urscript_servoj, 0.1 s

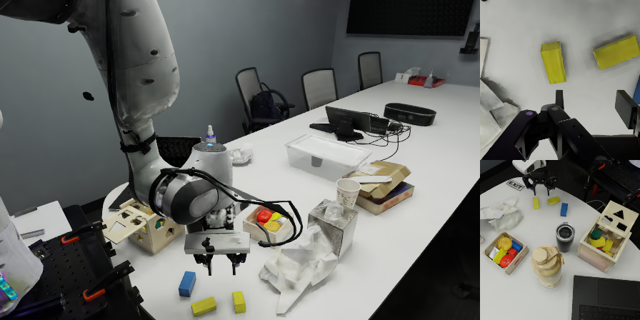R joints -39 34 6 -137 -44 172 -40, 407 -201 100, 0 -3 -100, -75 66 -2, 57. Camera 116 -632 675, 57 69 -45, 76 -65 -2
servoj([-0.6886, 0.5990, 0.1069, -2.3994, -0.7741, 2.9958, -0.7011])
rq_move(89)

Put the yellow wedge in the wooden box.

servoj([-0.7899, 0.7007, 0.1589, -2.2956, -0.7765, 2.9792, -0.8652])
